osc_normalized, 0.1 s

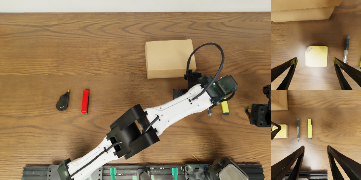R 215 -388 152, 45 1 -89, 1 -100 -1, 54. L 283 -177 66, 29 3 -96, 0 -100 -3, 90. Camera 66 34 789, 33 -1 -94, -1 -100 0

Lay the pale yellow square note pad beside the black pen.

[0.000, 0.000, 0.000, 0.000, 0.000, 0.000, -0.21, -0.004, 0.005, 0.001, 0.000, 0.000, 0.000, -1.00]
